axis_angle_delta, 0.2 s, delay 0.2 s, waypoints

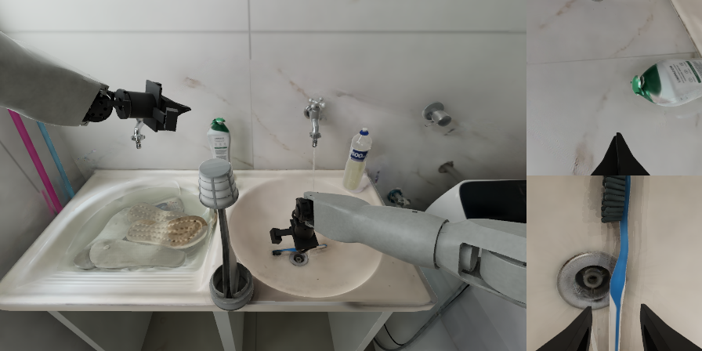R 669 -62 -133, 10 2 -99, 98 17 10, 37. L 769 261 314, 64 -67 -37, -26 26 -93, 0. Base. Head 0 40. Camera 156 59 611, 76 1 -65, 1 -100 0

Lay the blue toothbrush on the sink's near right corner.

right position: 0.4 0.1 -1.1; rotation: -0.67 -0.22 -0.71 0.8; gripper: 3.8
left position: 0.0 -0.1 0.1; rotation: 0.76 0.45 -0.47 0.3
base: 0.0 0.0 0.0
head: 0.0 0.1
